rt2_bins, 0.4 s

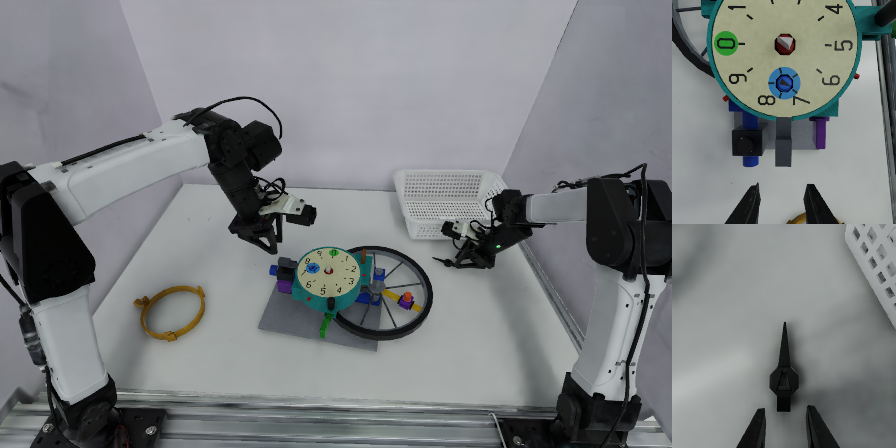R 418 -329 28, 21 45 -87, 91 -41 1, 27. L 275 130 217, -4 -34 -94, -99 17 -2, 23. Camera -174 11 666, 75 0 -66, 2 -100 2

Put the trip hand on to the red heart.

0 130 131 123 128 128 128 182 128 128 128 128 128 128 195
